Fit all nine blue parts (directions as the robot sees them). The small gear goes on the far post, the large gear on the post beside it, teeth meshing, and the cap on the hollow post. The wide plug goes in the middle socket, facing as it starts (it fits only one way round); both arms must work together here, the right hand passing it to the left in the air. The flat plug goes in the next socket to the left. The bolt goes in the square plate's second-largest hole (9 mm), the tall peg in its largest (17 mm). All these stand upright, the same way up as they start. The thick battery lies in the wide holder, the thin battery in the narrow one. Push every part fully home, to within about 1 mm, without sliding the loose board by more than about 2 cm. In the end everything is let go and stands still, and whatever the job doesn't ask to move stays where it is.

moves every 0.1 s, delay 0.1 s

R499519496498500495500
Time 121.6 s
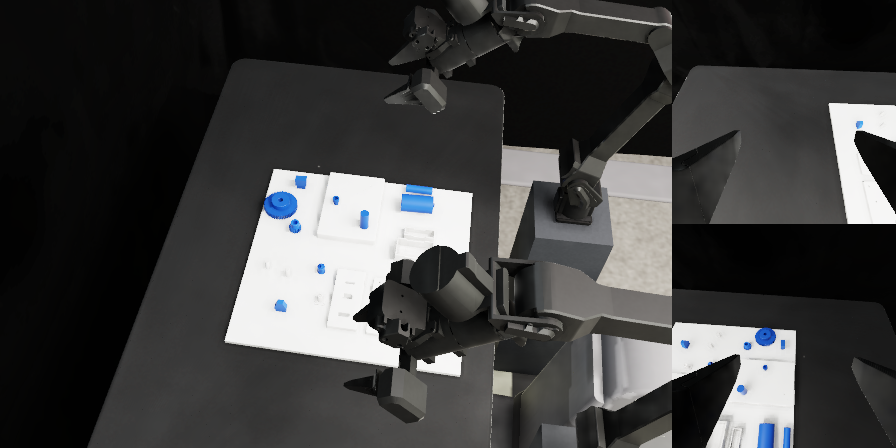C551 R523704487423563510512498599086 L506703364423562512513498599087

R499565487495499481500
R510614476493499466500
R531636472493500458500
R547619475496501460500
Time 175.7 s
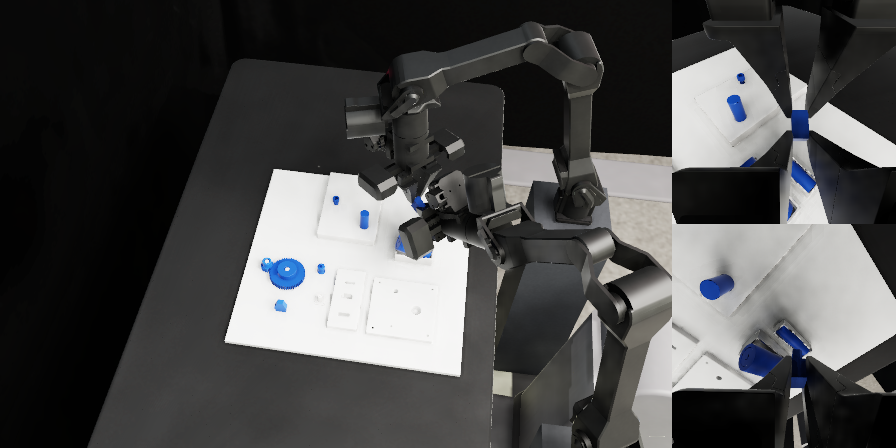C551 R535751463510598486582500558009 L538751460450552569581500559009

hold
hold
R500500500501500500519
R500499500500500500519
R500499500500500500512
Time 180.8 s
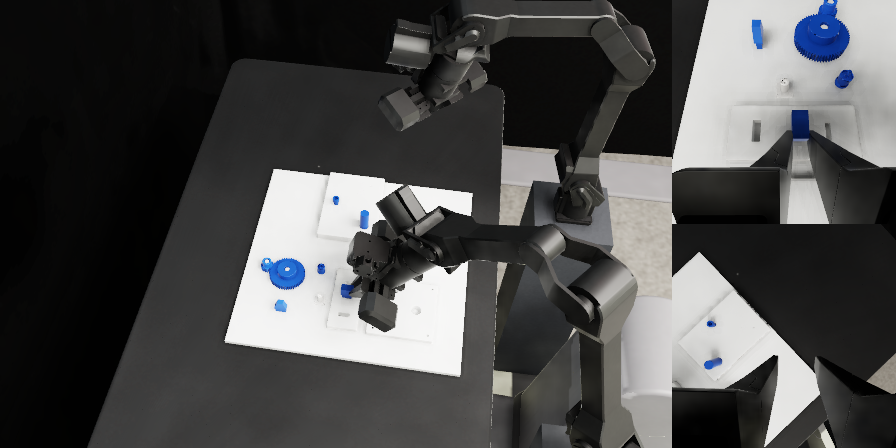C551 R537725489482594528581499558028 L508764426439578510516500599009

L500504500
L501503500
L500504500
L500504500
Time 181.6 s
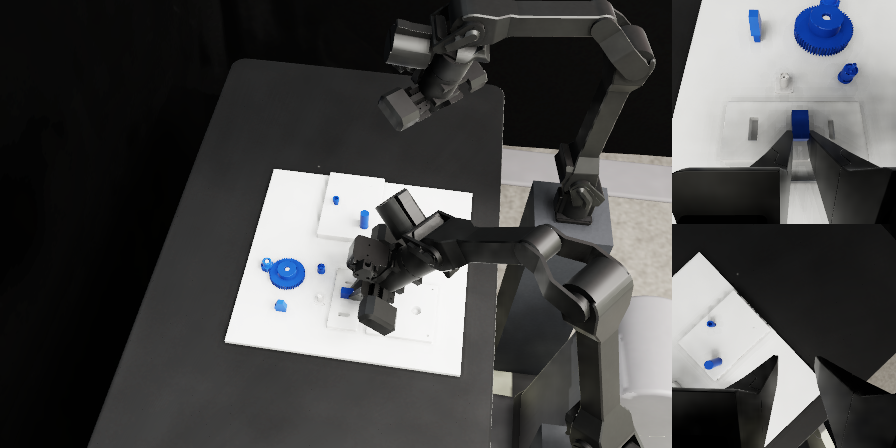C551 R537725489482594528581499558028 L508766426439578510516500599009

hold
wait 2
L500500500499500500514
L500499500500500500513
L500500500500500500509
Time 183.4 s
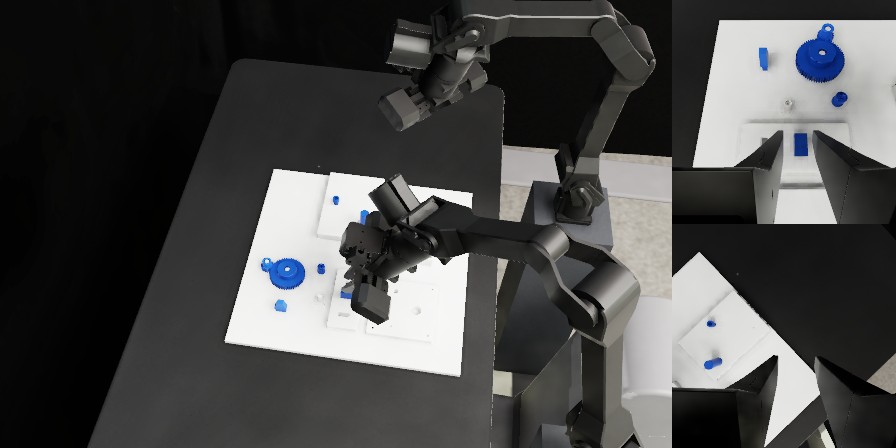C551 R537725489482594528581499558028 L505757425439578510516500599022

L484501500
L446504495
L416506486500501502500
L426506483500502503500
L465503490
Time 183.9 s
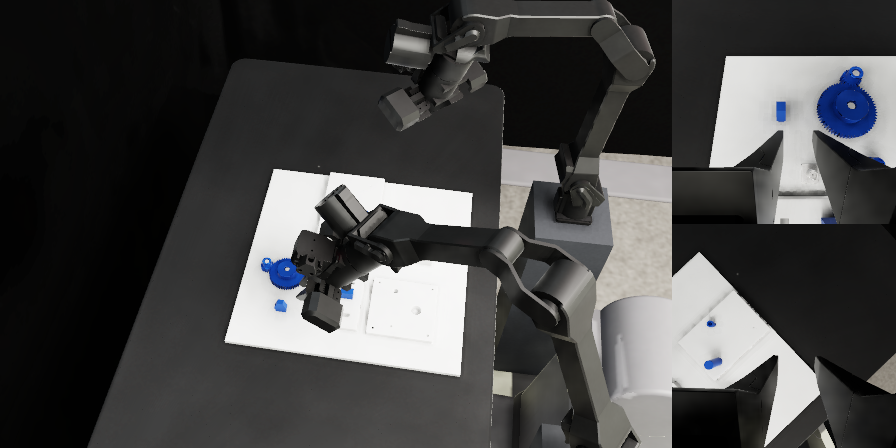C551 R537725489482594528581499558028 L479760420437577510517501598022

L494502499
L501499502
hold
hold
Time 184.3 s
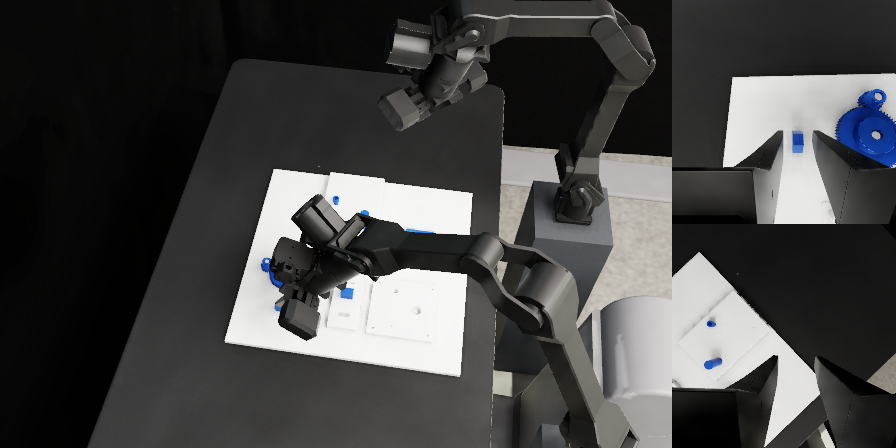C551 R537725489482594528581499558028 L478761420437577511518501598022

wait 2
L499505500
L499509501
L500511501
L500510501501500500500
L500509501
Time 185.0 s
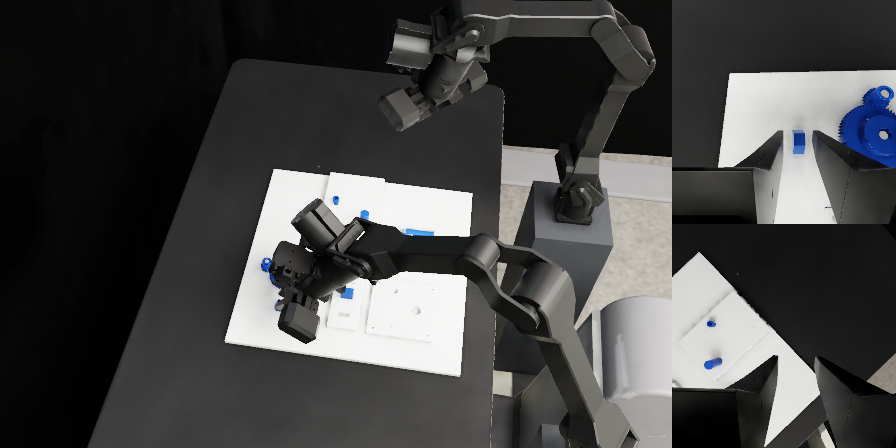C551 R537725489482594528581499558028 L478764421437577511518500598022

L500506501
L500503500
L500501500500500499495
L500501500500500499495
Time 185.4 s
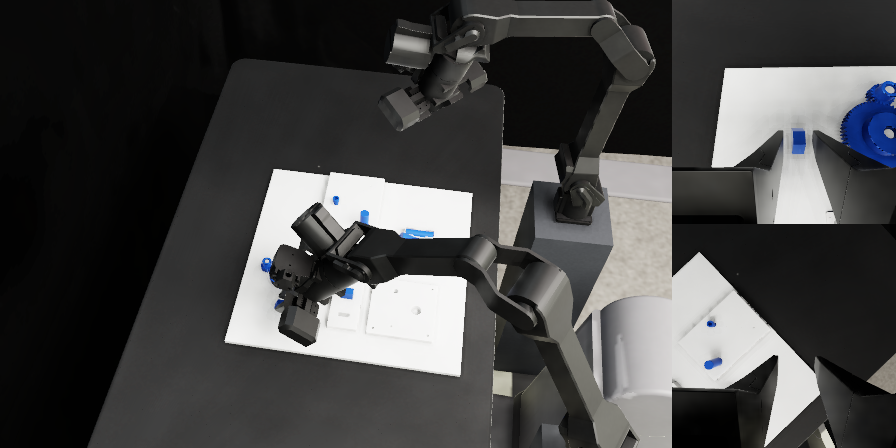C551 R537725489482594528581499558028 L478765421438577512518500598017

L500500500500500500492
L500501500500500500493
L501501500500500500495
L500500500500500500495
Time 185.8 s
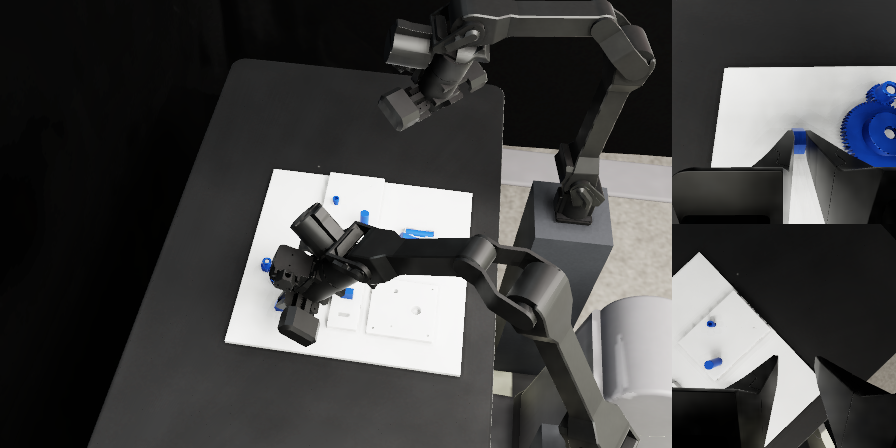C551 R537725489482594528581499558028 L478766421438577512518499598007

L500501499500500500495
L500500499500500500495
L501501500500500500505
L500498500
L500497500
L500492501
L500489501
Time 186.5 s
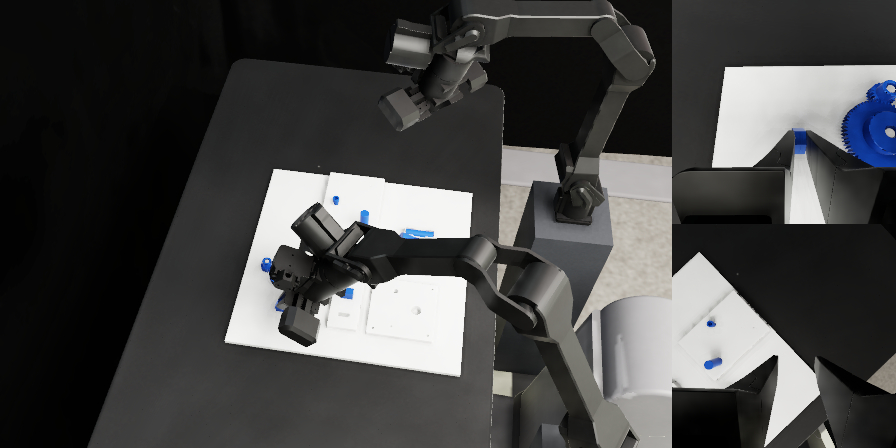C551 R537725489482594528581499558028 L478765421438578512518500598007

L506487500
L511487498
L509492499
L503497500
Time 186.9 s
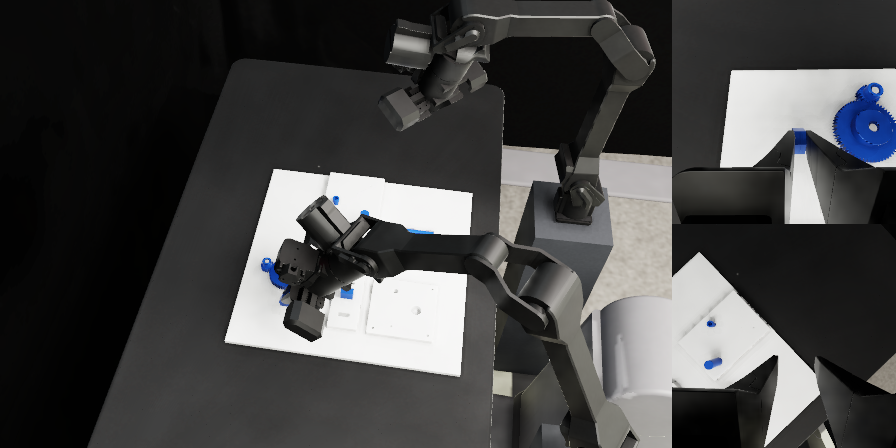C551 R537725489482594528581499558028 L481760421438577512518499598007

hold
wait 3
L507500500
L524502499
L544505497499499499500
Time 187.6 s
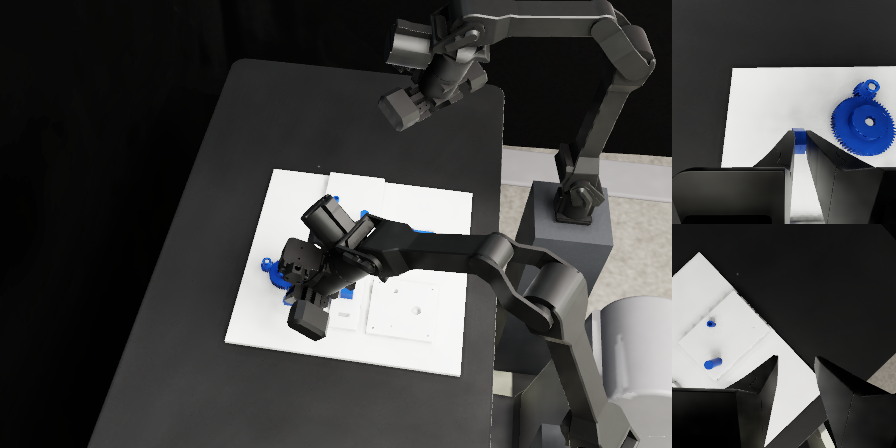C551 R537725489482594528581499558028 L485760420437577512518499598007

L554507494
L551508491
L535506492500499500500
L515502496
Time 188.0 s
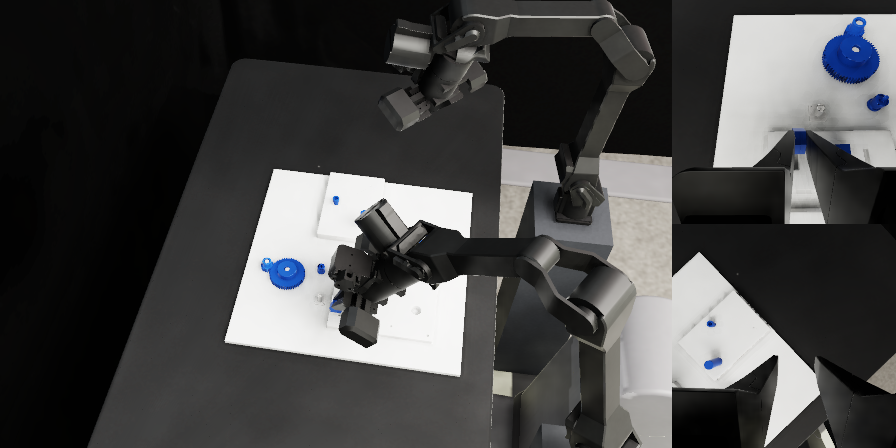C551 R537725489482594528581499558028 L504763417438578511517500599007

L503500499
hold
hold
hold
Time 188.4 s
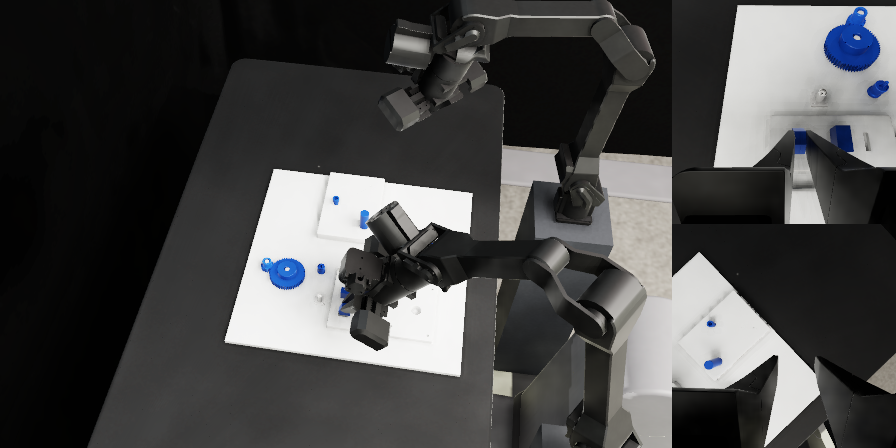C551 R537725489482594528581499558028 L504763417438578510516500599007

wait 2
L499500500
L498501500
L499503501
L499505500
L500505500
L500504500
L500504500
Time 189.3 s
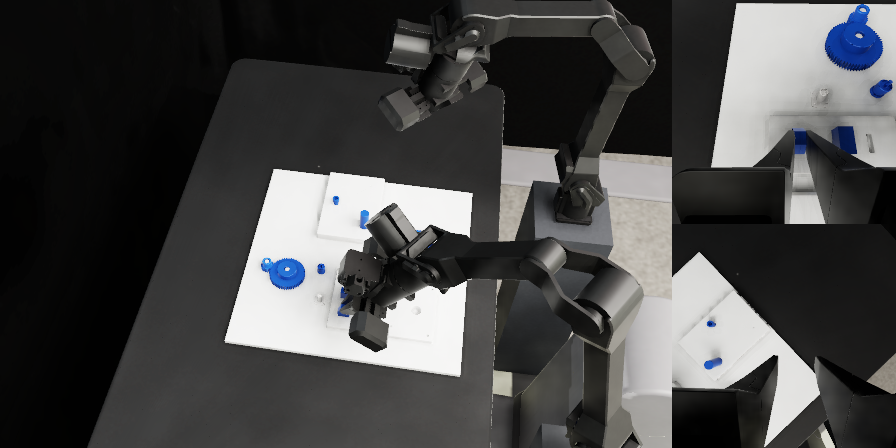C551 R537725489482594528581499558028 L504764417438577510516500599007

L501505500
L500505500
L500505500
L500504499
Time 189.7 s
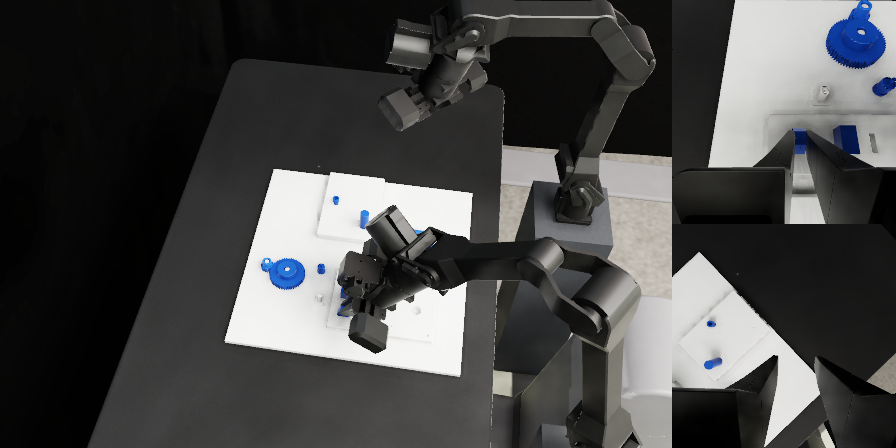C551 R537725489482594528581499558028 L504765417438577510516500599007

L501502500
hold
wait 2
L500501500500500501514
L500501500500500501513
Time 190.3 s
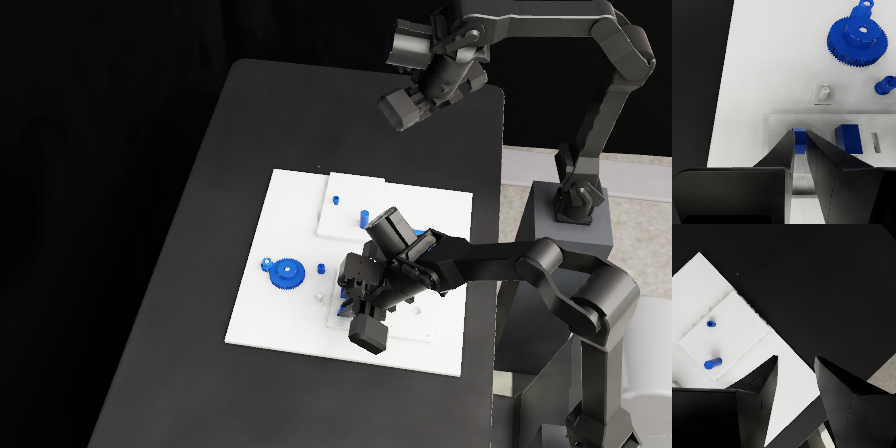C551 R537725489482594528581499558028 L504766417437577511516499599010

L500500500500500500508
hold
L499493500
L500488501
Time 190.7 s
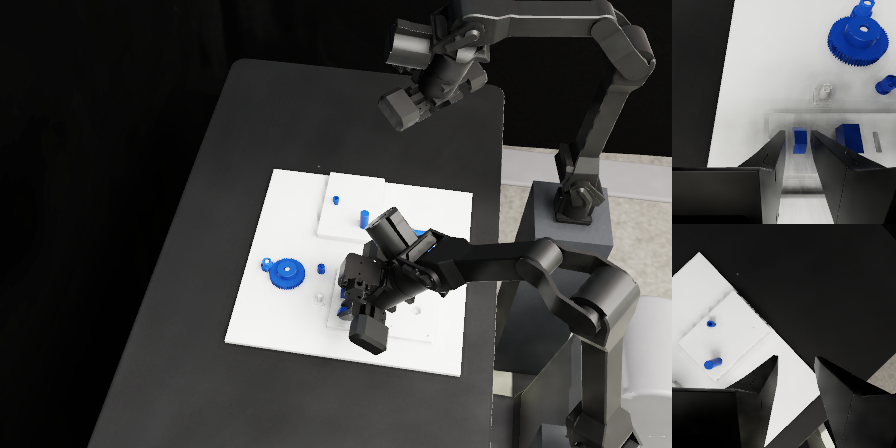C551 R537725489482594528581499558028 L504766417437577510516500599019

L500483501
L500482500
L497483506500504500510
L495486511499508499510
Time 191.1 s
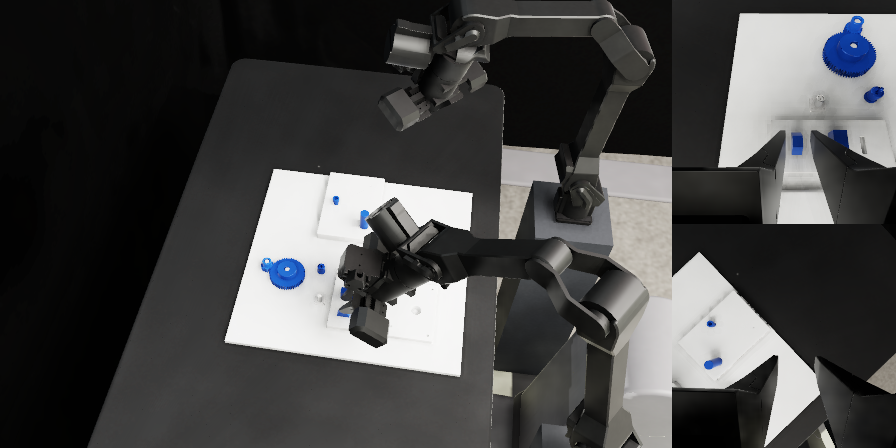C551 R537725489482594528581499558028 L503759418437577511517500599024

L497492508499506499505
L499498503
hold
hold
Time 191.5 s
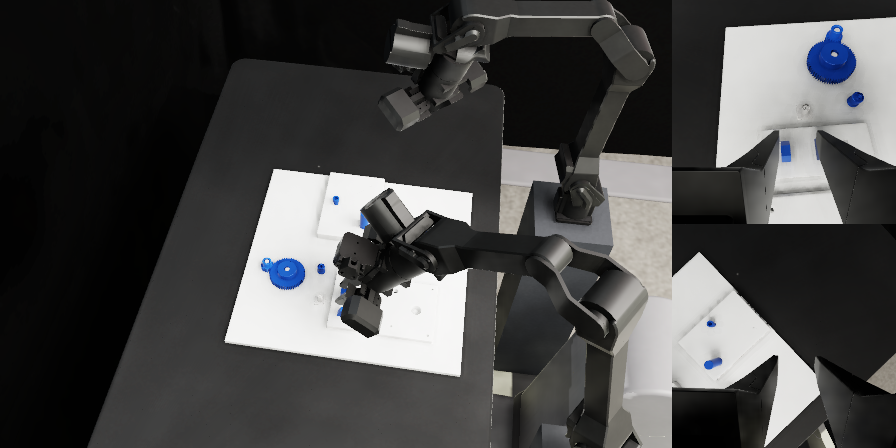C551 R537725489482594528581499558028 L503757420439578514523501597028

hold
L498500505500503499500
L492502517499511498500
L486505532499520497500
L483508542499528498500
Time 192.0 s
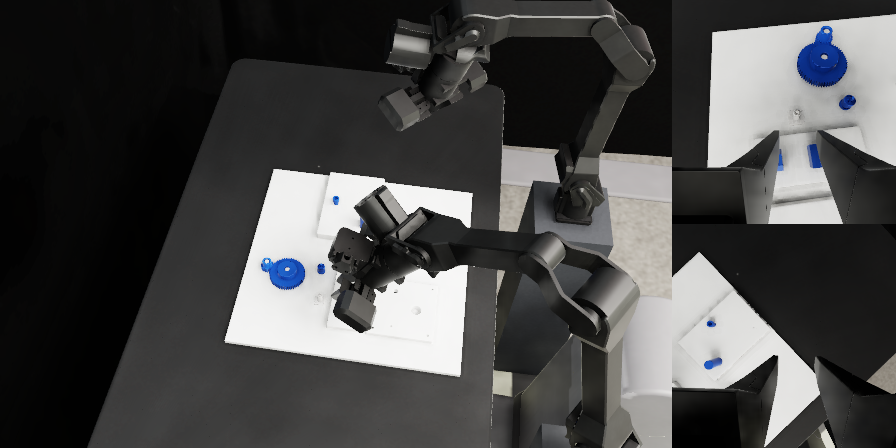C551 R537725489482594528581499558028 L500758426444580521536501593028

L483508543499529499500
L485508537500526500500
L490505524500517500500
L496502510500507500500
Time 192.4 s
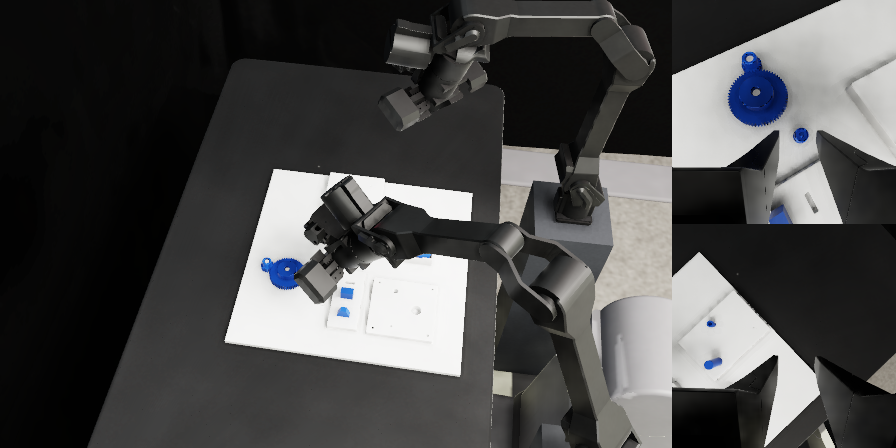C551 R537725489482594528581499558028 L494762441455581539566500575028

L500501502
hold
hold
hold
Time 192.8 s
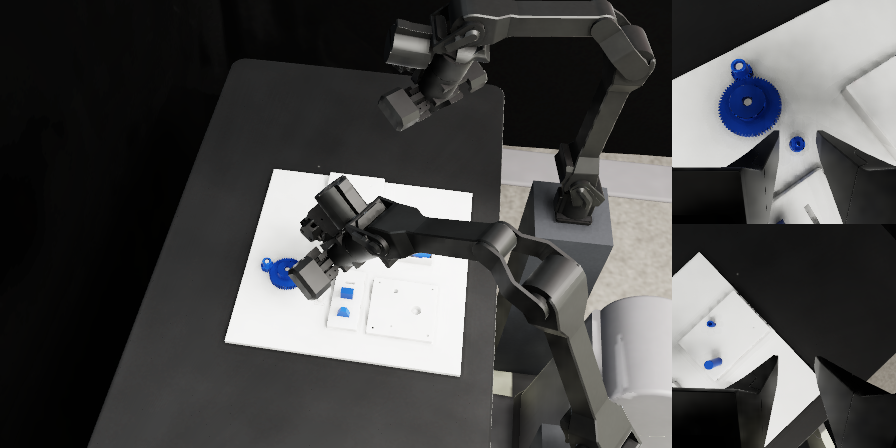C551 R537725489482594528581499558028 L494762441456581539567501575028

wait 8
L500506500
L500512501
L500515501
L500513500501500500500
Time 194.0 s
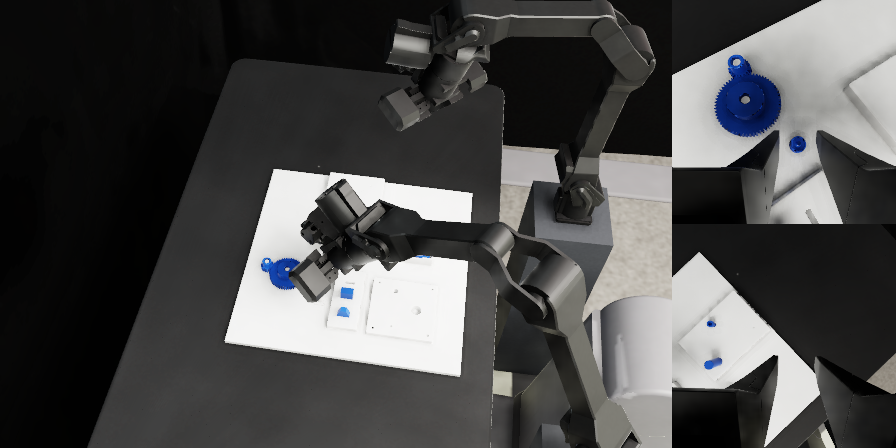C551 R537725489482594528581499558028 L494765441456581539567501575028

L500507500
L500503500
L500501500500500499495
L500501500500500500495
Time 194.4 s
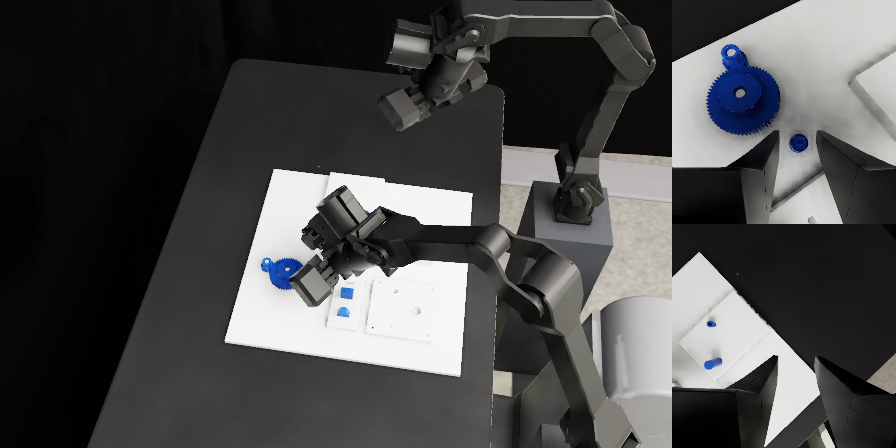C551 R537725489482594528581499558028 L494767441455580540567500575025

L500501500500500500491
L500501500500500500491
L500500501500500500495
L500499500500500500495
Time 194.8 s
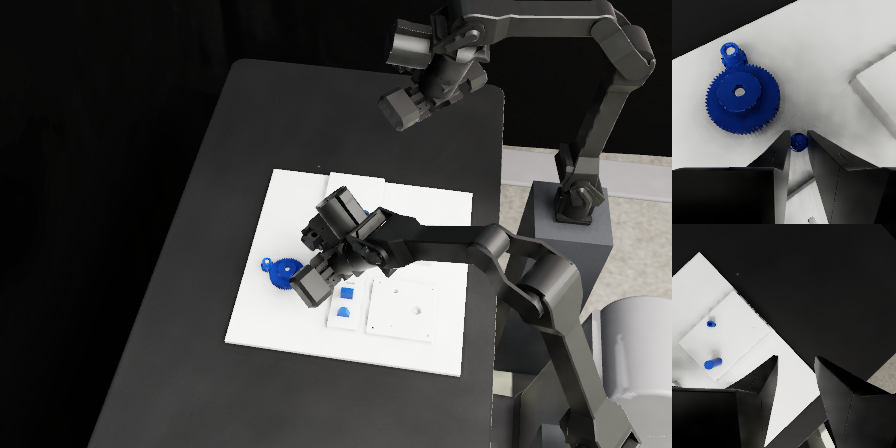C551 R537725489482594528581499558028 L494767441455580540567500575012

L500500500500500500495
L500501500500500500495
L500500500500500500495
L500500500500500500495
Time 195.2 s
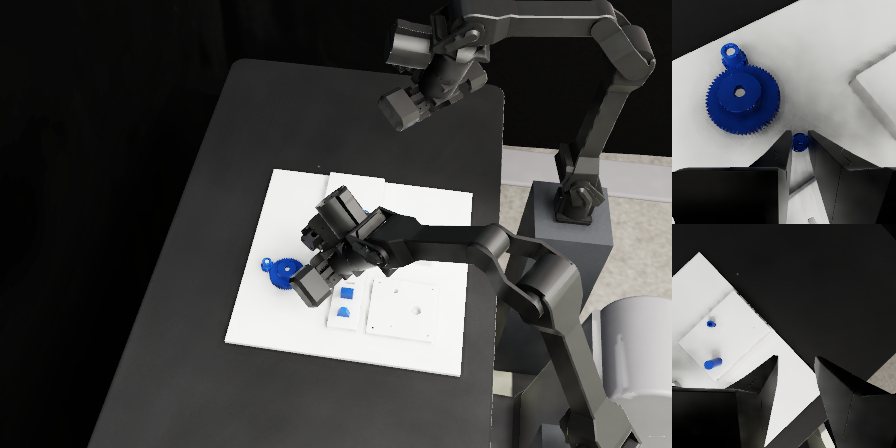C551 R537725489482594528581499558028 L494767441455580540567500575010

L500500500500500500495
L500492500500500500506
L500484500
L500478488500498500500
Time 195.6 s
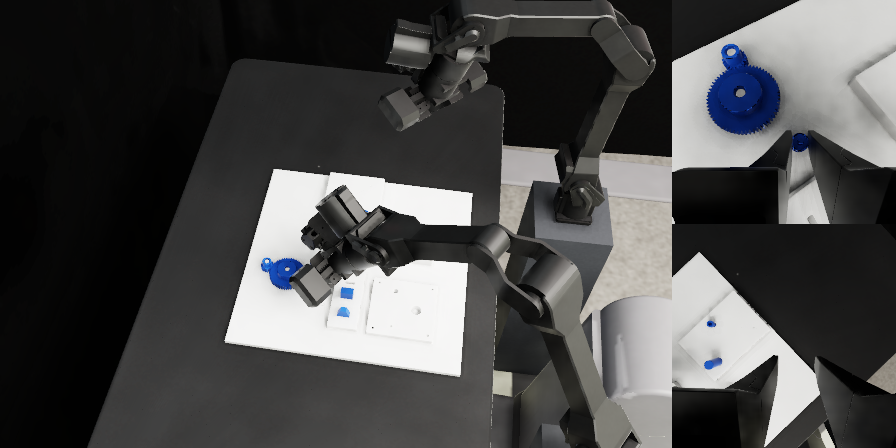C551 R537725489482594528581499558028 L494765441456580540567500575010

L499475476500496500500
L499485481500497500500
L501496494
hold
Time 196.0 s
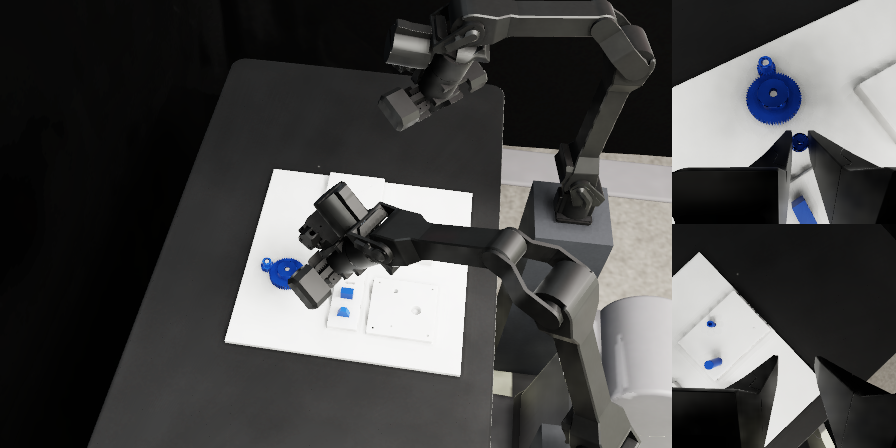C551 R537725489482594528581499558028 L494758435454580538564500577010

hold
hold
L499504490500498500500
L499511471499495499500
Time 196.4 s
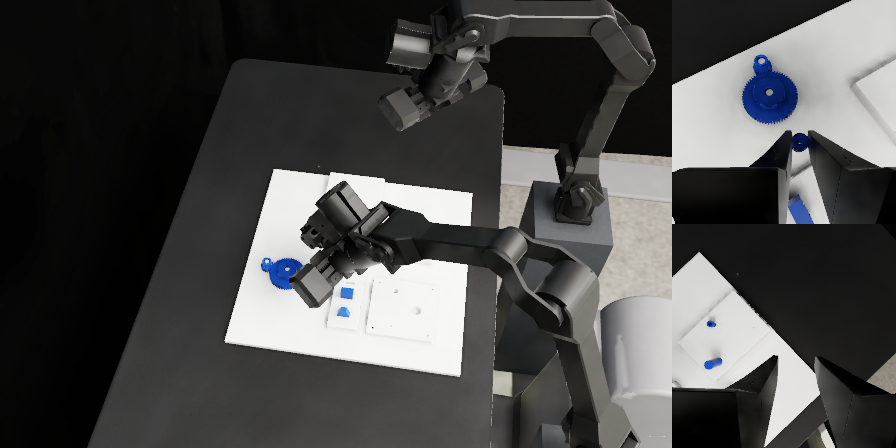C551 R537725489482594528581499558028 L494759434454580538564500577010

L499513466499494499500
L500506480500497500500
L501501496
hold
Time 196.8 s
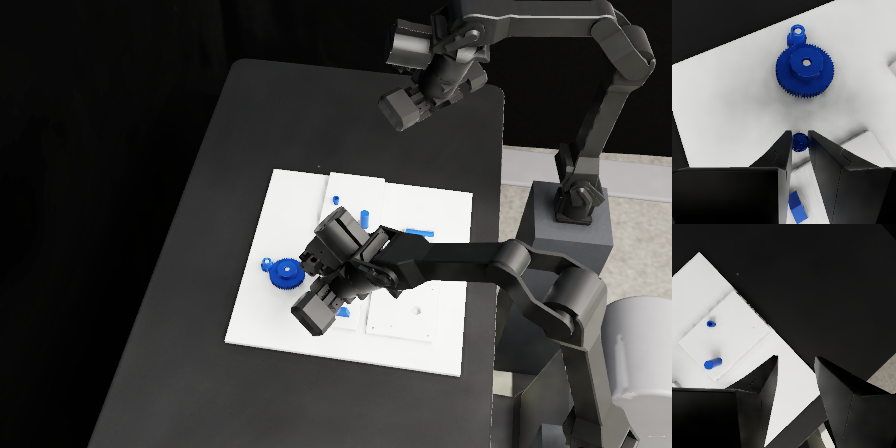C551 R537725489482594528581499558028 L494762425452581535559500581010

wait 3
L500501501
L500502501
L499504501
L499505500
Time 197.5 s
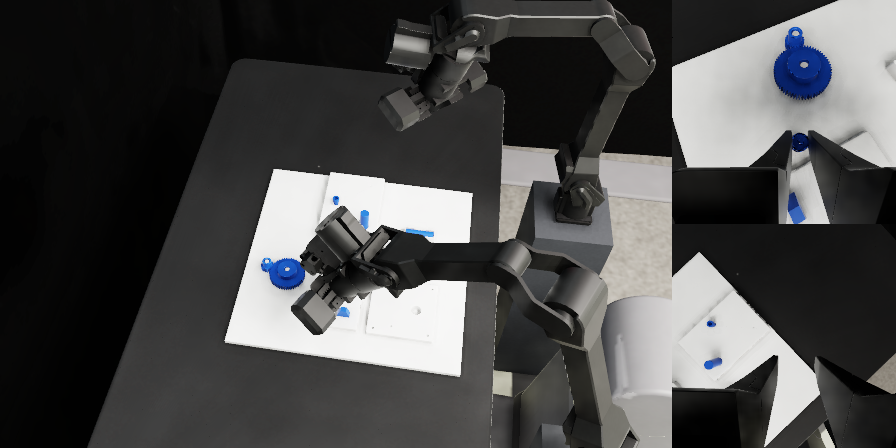C551 R537725489482594528581499558028 L494762426452580535559500581010

L500505499
L500505500
L499505500
L499505500
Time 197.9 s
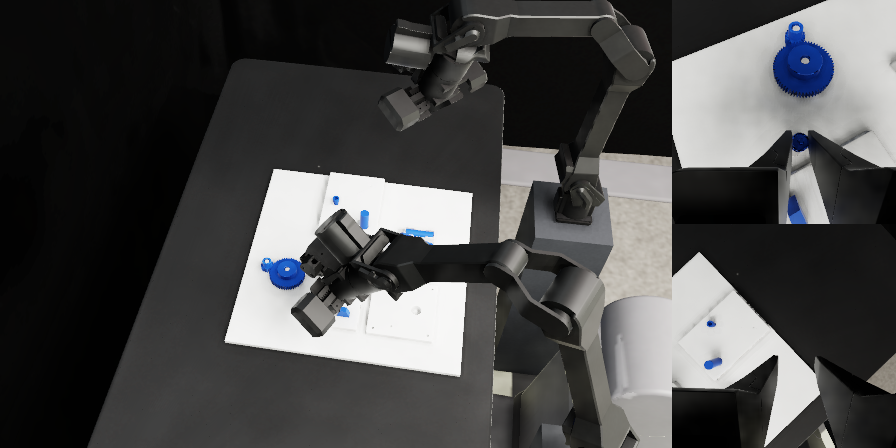C551 R537725489482594528581499558028 L494764426452581535559500581010

L500503499
hold
hold
hold
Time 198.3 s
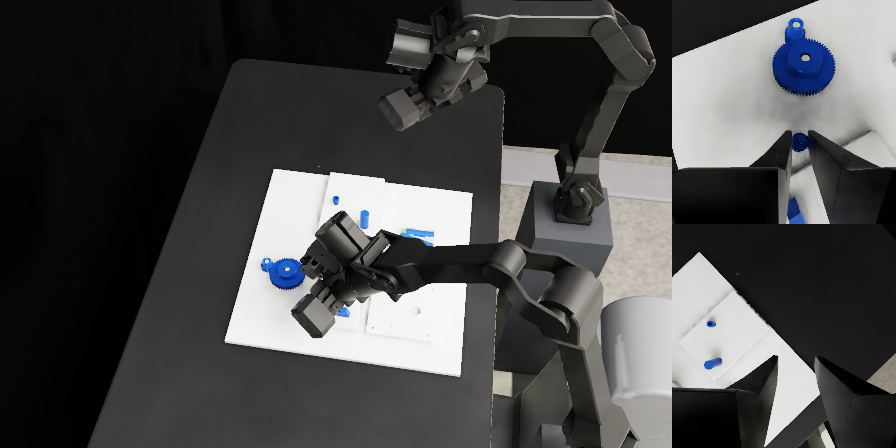C551 R537725489482594528581499558028 L494765426452580535559500581010

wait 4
L500501500500500500514
L500500500500500500513
L500500500500500500507
L500499500
L499491501
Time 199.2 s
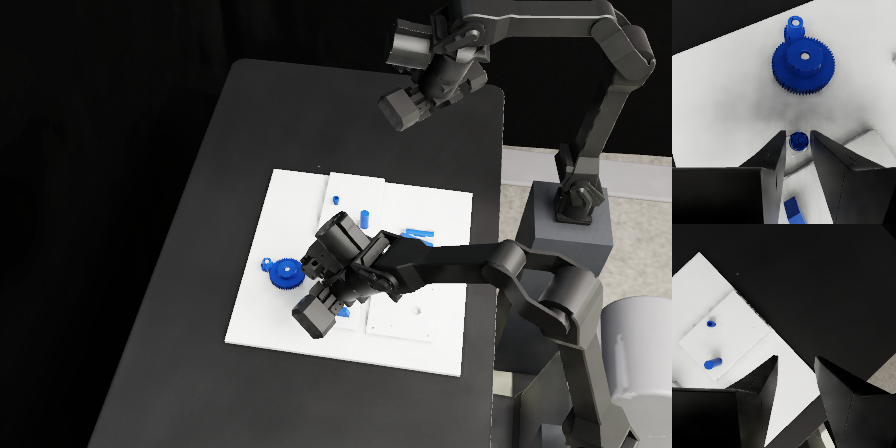C551 R537725489482594528581499558028 L494765426452581535559500580022

L499486501
L500482500
L500481500
L508474483500497500500
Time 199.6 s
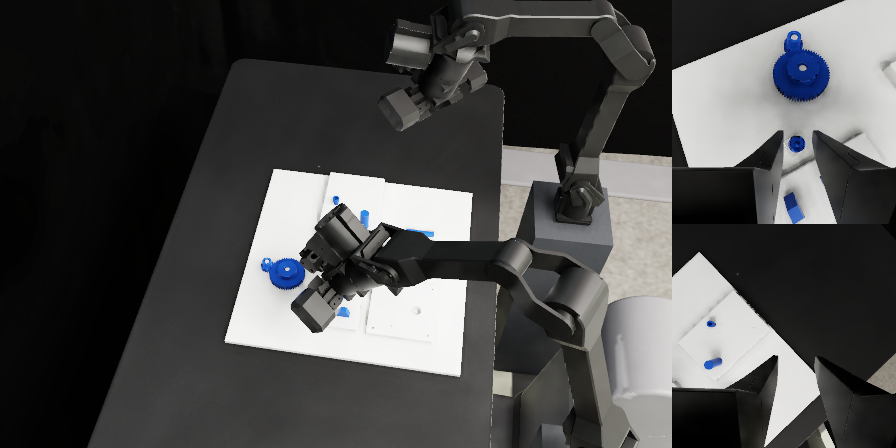C551 R537725489482594528581499558028 L494759426452581535559500580022

L517468465500494500500
L521465455500493500500
L521466456499493499500
L521465456499494499500
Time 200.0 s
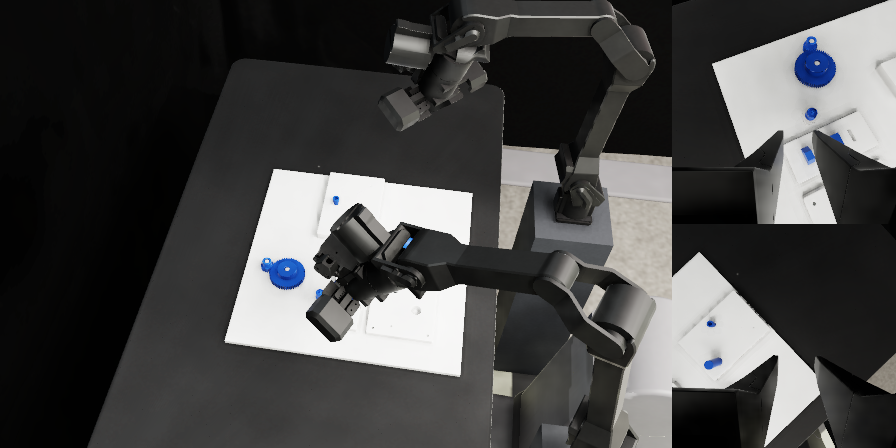C551 R537725489482594528581499558028 L501745411450581531553500585022

L522465456500494499500
L522466456500494499500
L522466457500494499500
L521466457499493500500
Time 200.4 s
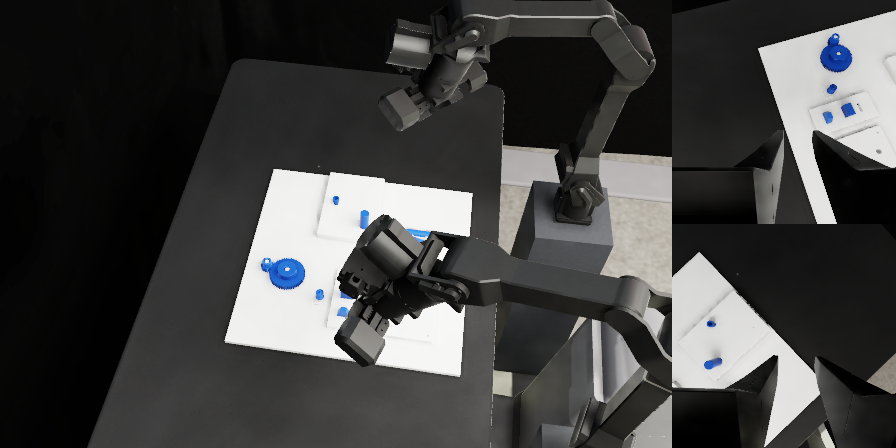C551 R537725489482594528581499558028 L509731393448582526545500589022

L521465457500493500500
L521465457500494500500
L521466457500494499500
L521465457499494499500
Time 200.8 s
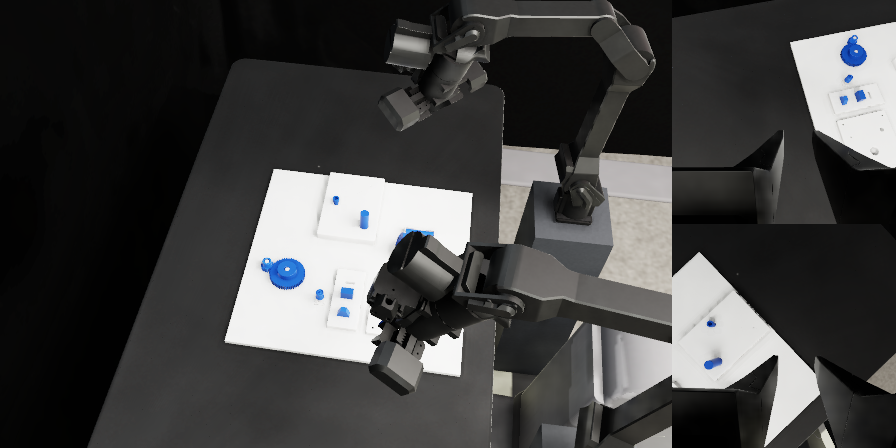C551 R537725489482594528581499558028 L517717376446582521537500593022

L522465457499494499500
L522465457500494500500
L522465457500493500500
L513480475500496500500
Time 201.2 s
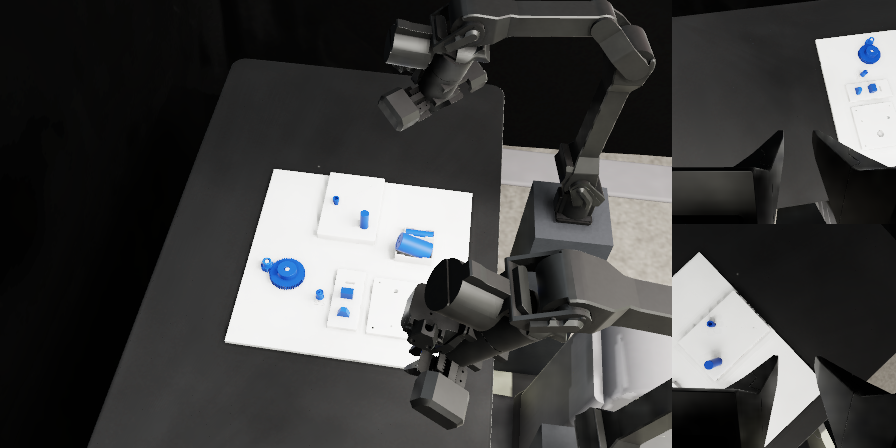C551 R537725489482594528581499558028 L526703358445582515527500596022

L505493492
hold
hold
hold
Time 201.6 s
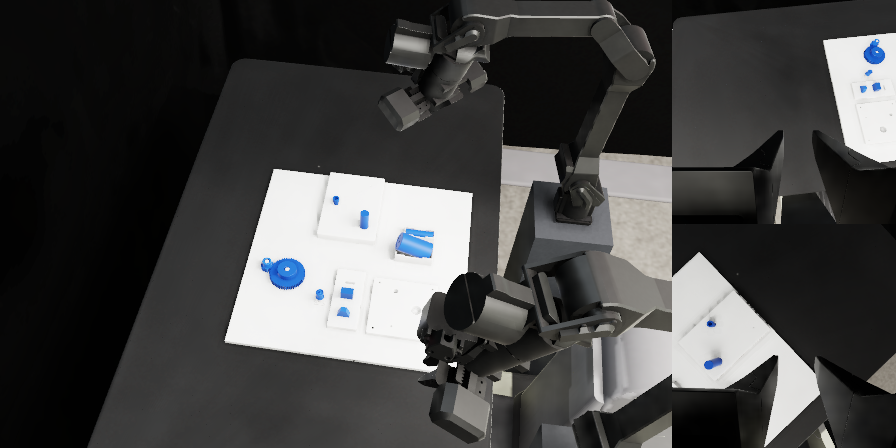C551 R537725489482594528581499558028 L527701356445582515527501596022

R497503499500498500500
R488509497499493499500
R476517494499487499500
R466525490498481499500
R460531488499476500500
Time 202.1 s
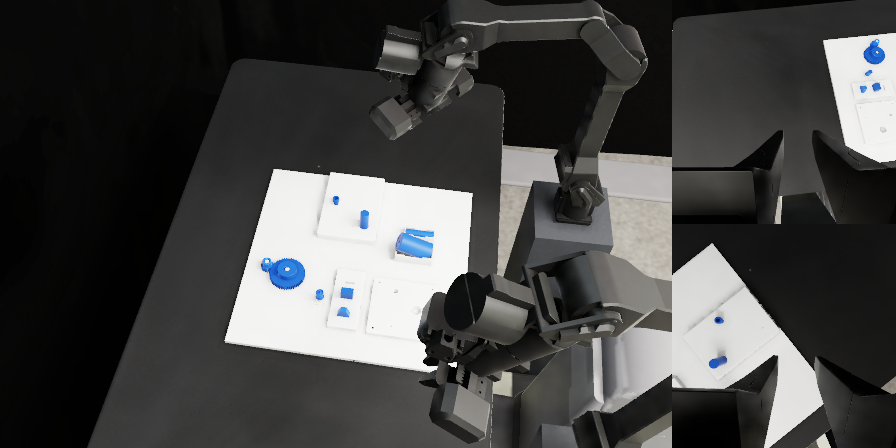C551 R529731487478595523571499570028 L527701356445582515527501596022

R457536486499472501500
R456540485499469502500
R458541484500469502500
R462540484501470503500
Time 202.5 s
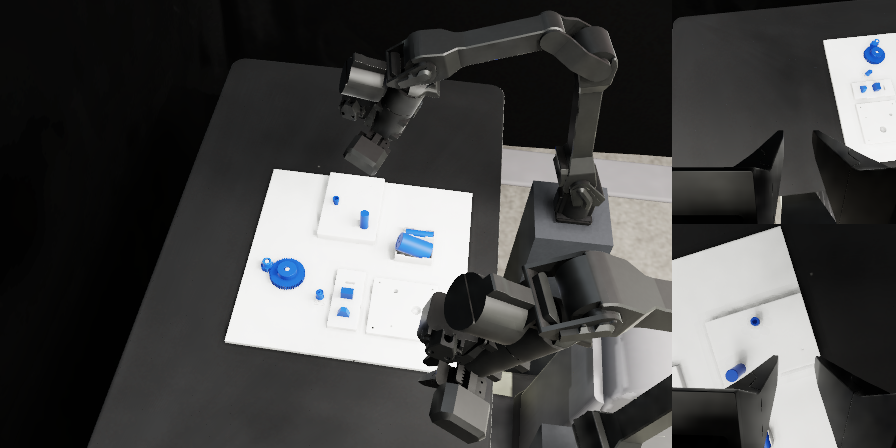C551 R512747481470595510537501593028 L527701356445582515527501596022

R467536487502474504500
R474531488502477504500
R481525490501482503500
R489515494501489501500
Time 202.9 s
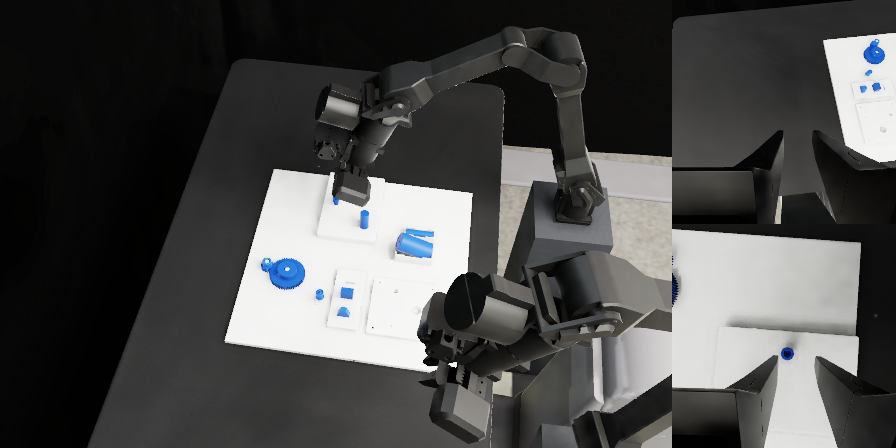C551 R502760477463593502505500600028 L527701356445582515527501596022

R496507498500496500500
hold
hold
hold
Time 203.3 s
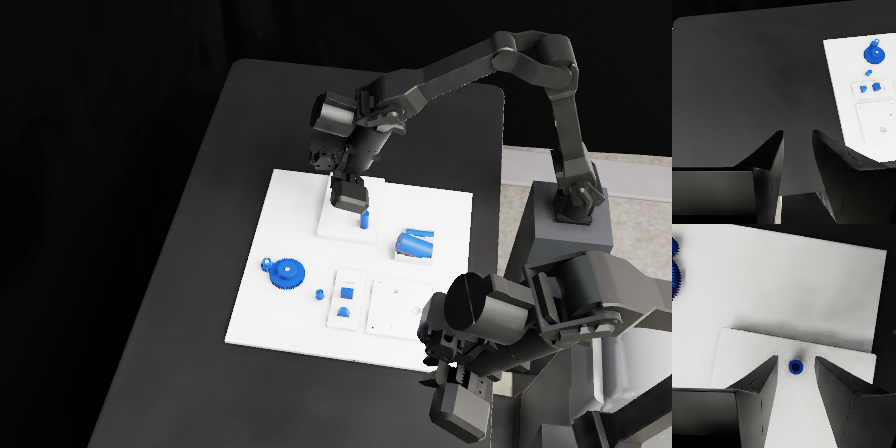C551 R501761476463593500501500600028 L527701356445582515527501596022

hold
R499506499
R499512499
R500513500
R500508500
R500503500
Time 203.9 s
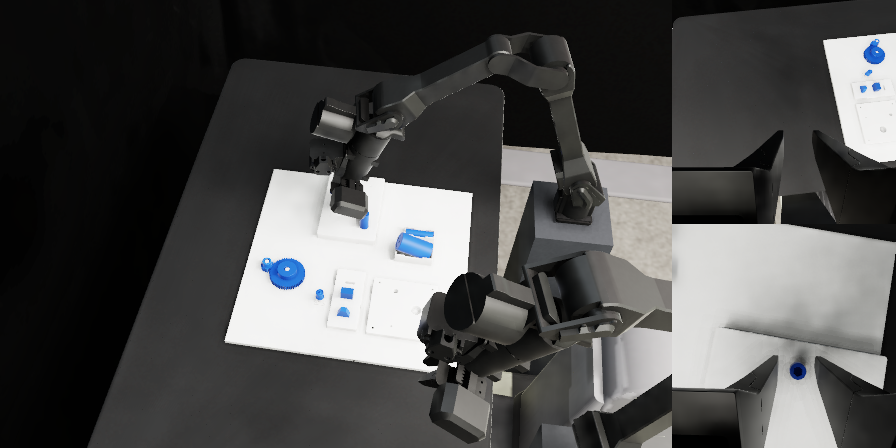C551 R500765476463593500501500600028 L527701356445582515527501596022

R500501500500500501495
R500501500500500500495
R500500500500500500490
R500500500500500500490
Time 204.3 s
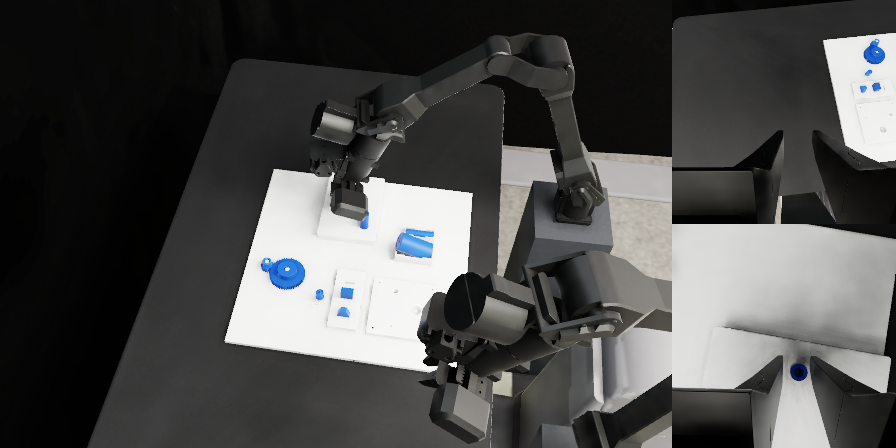C551 R500766476463593500501500600019 L527701356445582515527501596022

R500500500500500500491
R500500500500500500494
R500500500500500500495
R500500500500500500495
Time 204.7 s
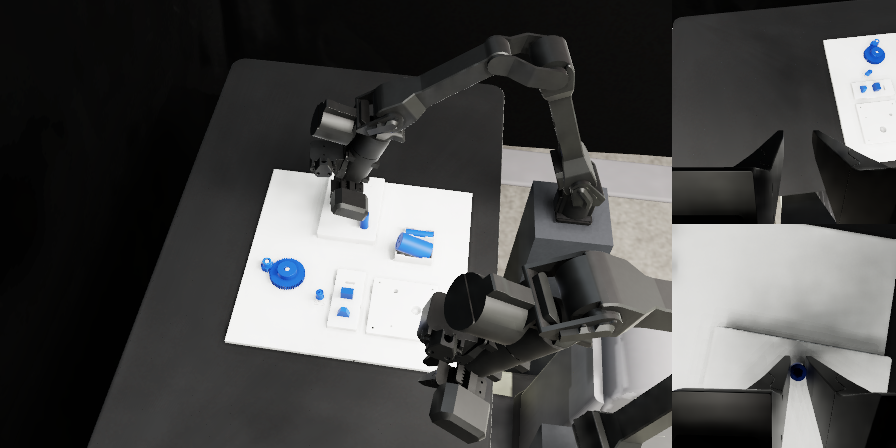C551 R500766475463593500501501600009 L527701356445582515527501596022

R500500500500500500495
R500500500500500500495
R500500500500500500495
R500494500500500500505
R500489500
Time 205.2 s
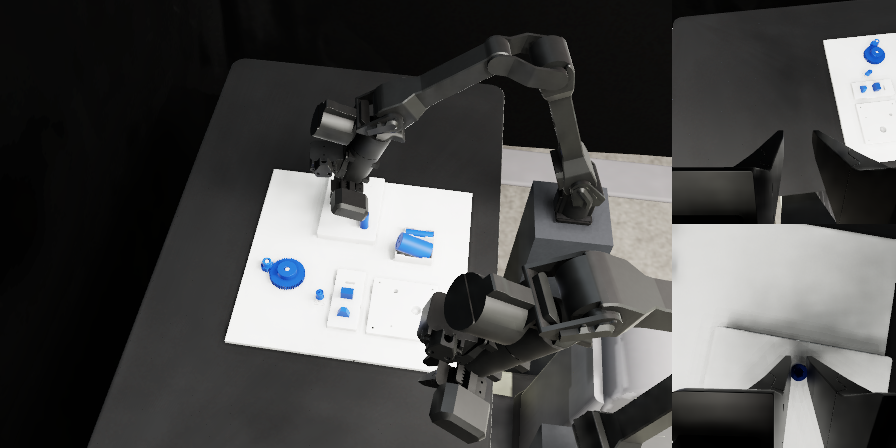C551 R500765475463593500501501600009 L527701356445582515527501596022

R499484500
R500482500
R506478490500497500500
R511475479500493500500
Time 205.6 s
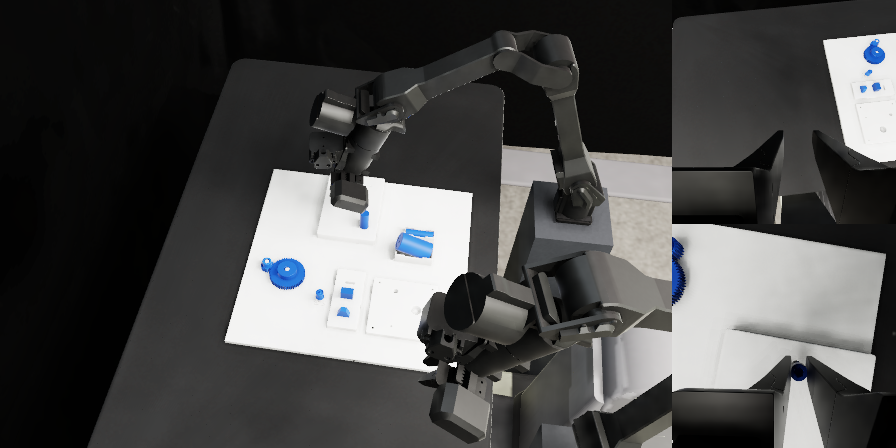C551 R501758475463593500500501600009 L527701356445582515527501596022

R508485484500495500500
R502495495
hold
hold
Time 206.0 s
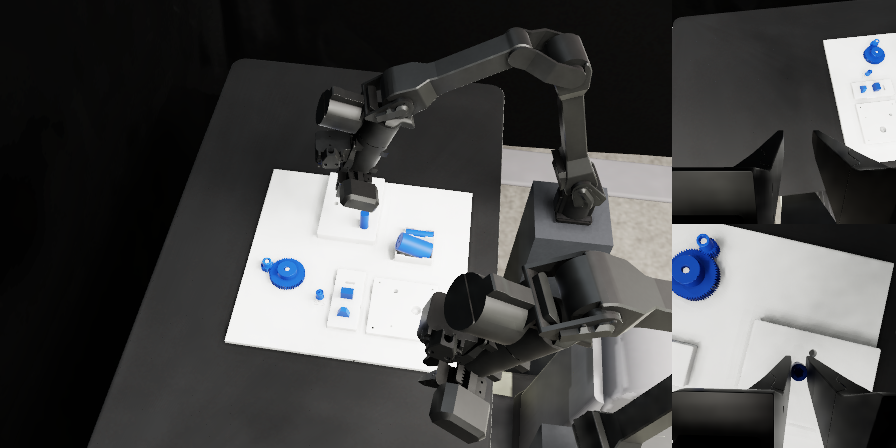C551 R503754470463593498495501600009 L527701356445582515527501596022

hold
R503501489500497501500
R512506461500490500500
R525513431500481500500
R540517414500475500500
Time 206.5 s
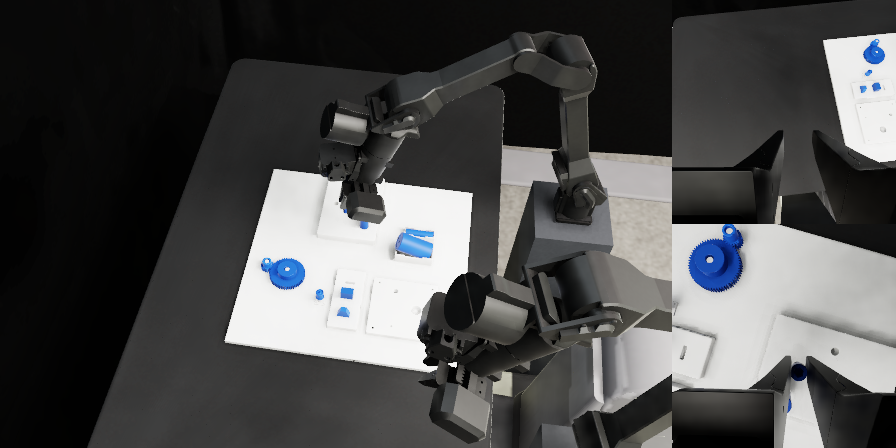C551 R508757456464593493482500598009 L527701356445582515527501596022

R550518416500474500500
R549515431500477500500
R534509458500485500500
R515503484500494500500
